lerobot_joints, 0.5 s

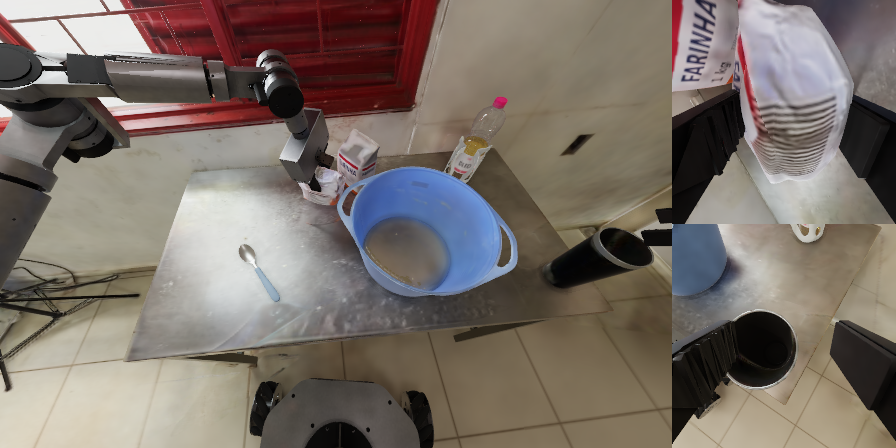R joints 72 -39 -4 -100 99 98 -35, 548 -574 218, 41 39 -82, 64 -77 -5, 72. L joints -46 68 22 -67 -105 65 39, 741 78 127, 18 -15 -97, -94 28 -22, 59. Base. Head 3 57. Camera 298 1 579, 54 5 -84, 5 -100 -2
{"right_j1.pos": 71.6, "right_j2.pos": -38.7, "right_j3.pos": -3.7, "right_j4.pos": -100.2, "right_j5.pos": 99.4, "right_j6.pos": 97.6, "right_j7.pos": -35.2, "right_grip.pos": 100, "left_j1.pos": -46.5, "left_j2.pos": 68.5, "left_j3.pos": 21.9, "left_j4.pos": -67.3, "left_j5.pos": -105.1, "left_j6.pos": 65.1, "left_j7.pos": 38.6, "left_grip.pos": 82, "forward.pos": 0.0, "left.pos": 0.0, "turn_left.pos": 0.0, "pan.pos": 2.9, "tilt.pos": 57.3}

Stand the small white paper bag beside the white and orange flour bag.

{"right_j1.pos": 71.6, "right_j2.pos": -38.7, "right_j3.pos": -3.7, "right_j4.pos": -100.2, "right_j5.pos": 99.4, "right_j6.pos": 97.6, "right_j7.pos": -35.2, "right_grip.pos": 100, "left_j1.pos": -45.7, "left_j2.pos": 68.3, "left_j3.pos": 22.5, "left_j4.pos": -67.8, "left_j5.pos": -104.6, "left_j6.pos": 63.8, "left_j7.pos": 38.5, "left_grip.pos": 26, "forward.pos": 0.0, "left.pos": 0.0, "turn_left.pos": 0.0, "pan.pos": 2.9, "tilt.pos": 57.3}
